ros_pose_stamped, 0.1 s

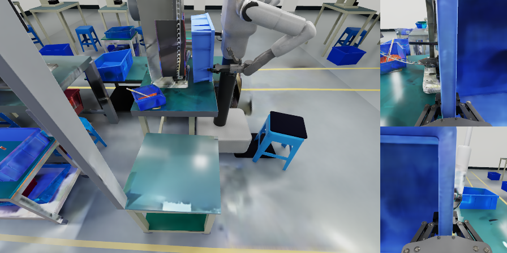R 187 -255 219, 99 6 8, 6 -100 5, 19. L 169 165 115, 100 -8 -6, -7 -100 6, 20. Camera 276 1208 622, 1 -70 -71, -100 -2 0
right_pose: {position: {x: 0.1872, y: -0.2551, z: 0.2189}, orientation: {x: -0.676, y: -0.039, z: -0.736, w: 0.005}}
right_gripper: {position: 0.0193}
left_pose: {position: {x: 0.1690, y: 0.1653, z: 0.1145}, orientation: {x: 0.729, y: -0.005, z: 0.683, w: 0.048}}
left_gripper: {position: 0.0201}

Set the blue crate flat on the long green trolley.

right_pose: {position: {x: 0.1867, y: -0.2525, z: 0.2184}, orientation: {x: -0.675, y: -0.042, z: -0.736, w: 0.008}}
right_gripper: {position: 0.0000}
left_pose: {position: {x: 0.1670, y: 0.1655, z: 0.1066}, orientation: {x: 0.732, y: -0.003, z: 0.680, w: 0.050}}
left_gripper: {position: 0.0000}
